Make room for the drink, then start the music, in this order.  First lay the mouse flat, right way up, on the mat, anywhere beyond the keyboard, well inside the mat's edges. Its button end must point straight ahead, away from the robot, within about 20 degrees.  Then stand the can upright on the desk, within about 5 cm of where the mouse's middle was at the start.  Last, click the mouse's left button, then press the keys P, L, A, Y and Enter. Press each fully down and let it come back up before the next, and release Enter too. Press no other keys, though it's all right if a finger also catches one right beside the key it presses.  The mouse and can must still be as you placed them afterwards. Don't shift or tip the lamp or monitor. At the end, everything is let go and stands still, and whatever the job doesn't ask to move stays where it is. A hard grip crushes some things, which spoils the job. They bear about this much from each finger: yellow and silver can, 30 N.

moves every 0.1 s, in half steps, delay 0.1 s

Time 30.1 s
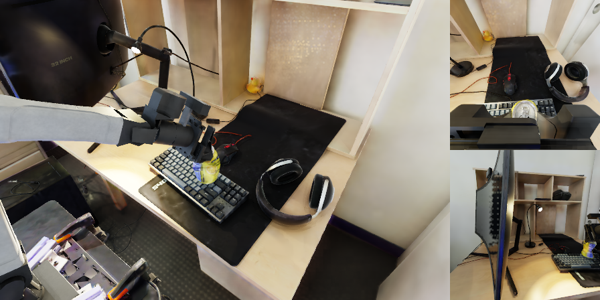C541 R481620386558559557571500429052

R362458600507462495500
R358460588507462495500
R355460581507462497500
R350462570509462496500
R347460562509462496500
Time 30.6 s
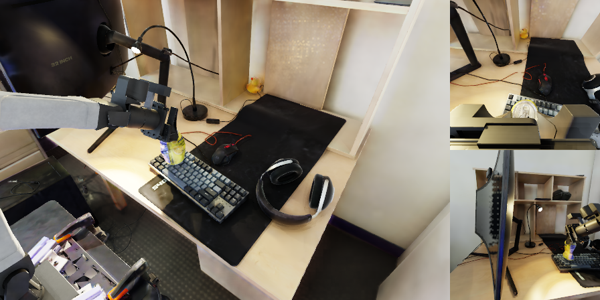C541 R451620406539558571588500452052

R349462551509464496500
R356460544510464498500
R376468532508470498500
R392476523508474498500
R416494516508480498500
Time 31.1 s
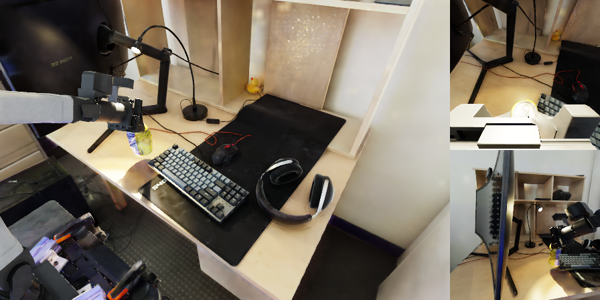C541 R422620416521558579597500475052

R433508511508484498500
R458526506506490499500
R472544503500494500500
R484556499494496501500
R487568496490496502500
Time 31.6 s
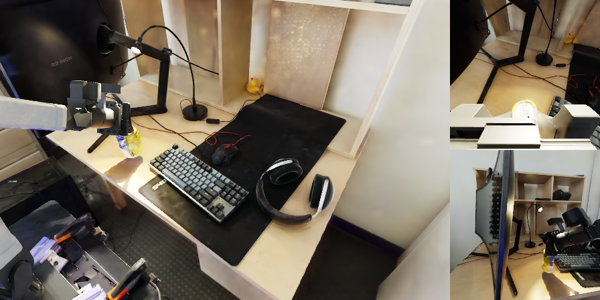C541 R413626418515555582598500482052

R487556496490496502500
R487542498492496502500
R487536496490496502500
R486542492488496502500
R488544490486498503500
